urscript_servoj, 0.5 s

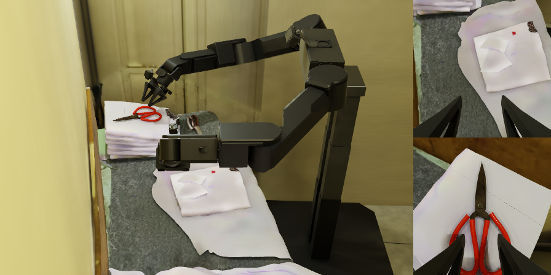R joints -57 30 56 -69 -53 14 44, 744 -130 154, 59 47 -65, 68 -72 10, 41. L joints 85 -56 -85 53 52 -89 -20, 584 366 225, 3 -57 -82, -100 -6 0, 49. Torso joints 81. Base. Camera 426 1639 1251, 4 -81 -58, -100 -5 0
servoj([-0.9947, 0.5149, 0.9725, -1.2072, -0.9216, 0.2415, 0.7610]) # right
rq_move(150) # right
servoj([1.4895, -0.9687, -1.4861, 0.9306, 0.9090, -1.5507, -0.3500]) # left
rq_move(130) # left
set_torso([0.081])
set_base([0.000, 0.000, 0.0000])

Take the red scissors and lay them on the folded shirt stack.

servoj([-1.0029, 0.5227, 0.9697, -1.2194, -0.9188, 0.2422, 0.7590]) # right
rq_move(149) # right
rq_move(129) # left
